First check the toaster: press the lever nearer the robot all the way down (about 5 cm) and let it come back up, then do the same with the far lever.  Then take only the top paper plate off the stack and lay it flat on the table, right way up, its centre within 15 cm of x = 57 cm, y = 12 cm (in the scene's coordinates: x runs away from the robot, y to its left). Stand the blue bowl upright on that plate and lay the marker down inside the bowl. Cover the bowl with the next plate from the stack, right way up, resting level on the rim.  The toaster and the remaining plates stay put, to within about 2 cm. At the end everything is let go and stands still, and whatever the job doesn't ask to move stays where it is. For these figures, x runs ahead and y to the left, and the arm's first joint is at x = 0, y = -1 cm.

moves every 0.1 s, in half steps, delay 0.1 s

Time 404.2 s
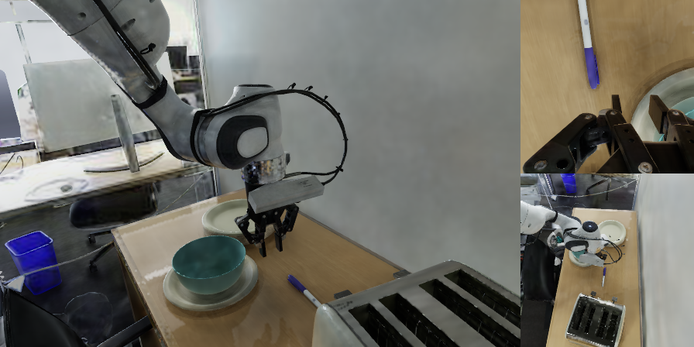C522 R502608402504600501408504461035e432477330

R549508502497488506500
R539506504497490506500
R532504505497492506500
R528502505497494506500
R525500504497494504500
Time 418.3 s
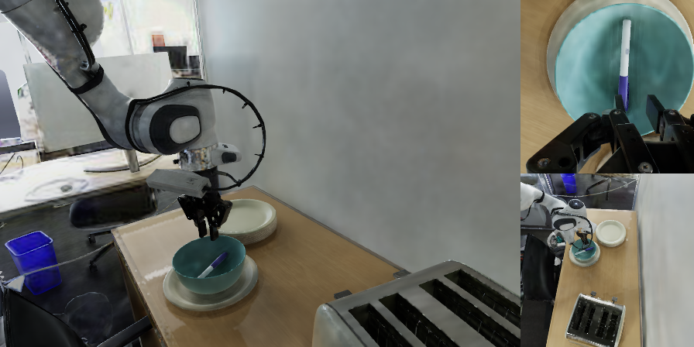C522 R465604415499600499412500548030e414467337

R534502529507502496470
R554502548512502493473
R572504563514502492483
R578510571514502492493
R584516577516502491500
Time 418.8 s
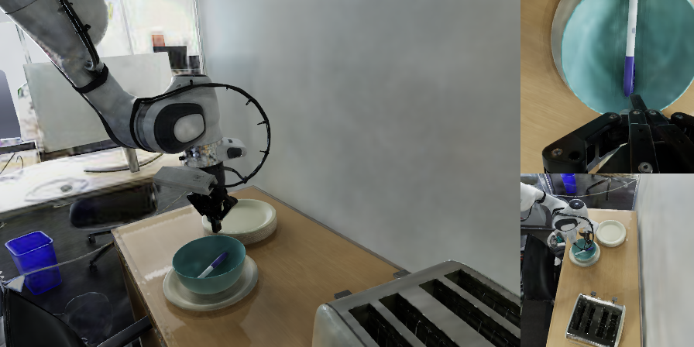C522 R472602421504600506413500550000e416469337

R586520581516500491500
R587520582516500491500
R588520584516500491500
R589520586516500491500
R589520586516500491500
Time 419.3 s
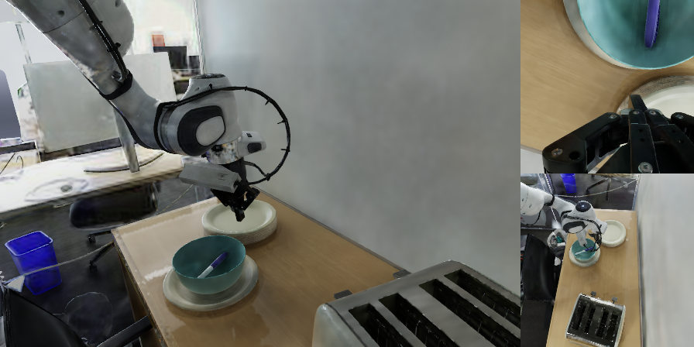C522 R485602431510598516414500550000e421475341

R583528589516500491500
R581536592516500491500
R573540590514500492500
R563554589511500496500
R554562585510500497500
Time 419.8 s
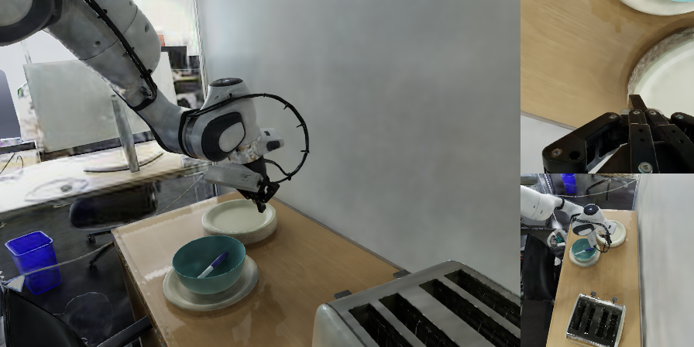C522 R498604445516596525414501552000e427487346

R543564579508500498500
R534564566
R525560554
R518548540
R510544531
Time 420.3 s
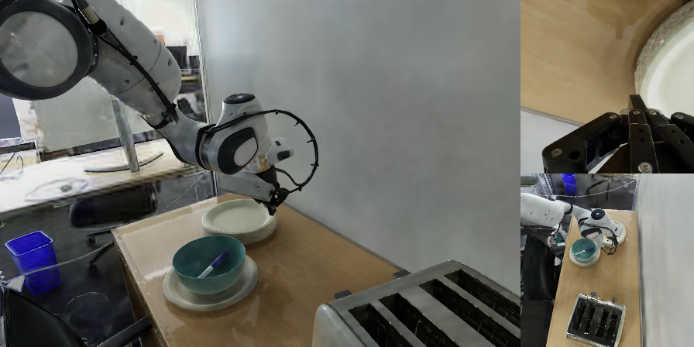C522 R504612453517594529415499552000e430498350

R506540524
R503538519
R502532517
R502532515
R501532513
